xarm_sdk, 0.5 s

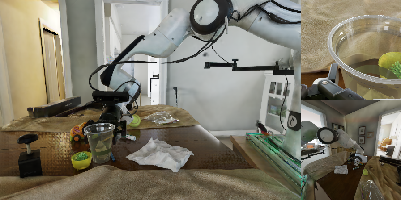R 643 85 62, -10 93 -35, 99 11 1, 88. Camera 405 545 282, 16 -97 -17, -99 -16 0
arm.set_servo_cartesian([642.8, 84.6, 61.7, 178.8, -69.8, 97.5])
arm.set_gripper_position(849)

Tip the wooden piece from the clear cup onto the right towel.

arm.set_servo_cartesian([638.2, 83.2, 56.3, 180.2, -69.8, 96.1])
